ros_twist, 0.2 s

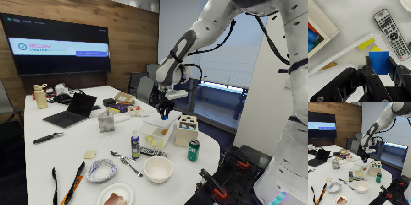R 570 -47 245, -1 -1 -100, 10 99 -1, 30. Camera 43 505 609, 71 -62 -34, -65 -76 3

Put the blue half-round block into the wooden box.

twist: {linear: {x: -0.014, y: -0.096, z: -0.015}, angular: {x: 0.00, y: 0.02, z: -0.07}}
gripper: {position: 0.000}
